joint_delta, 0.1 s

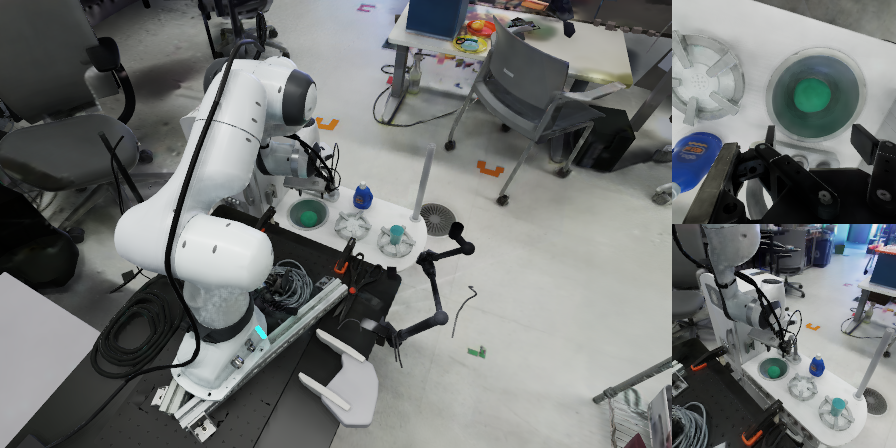R joints 13 61 1 -103 -6 167 1, 590 158 119, 7 2 -100, -31 95 0, 78. Camera -208 -369 1154, 55 29 -78, 47 -88 0

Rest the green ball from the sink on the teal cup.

R518566494550515536531501
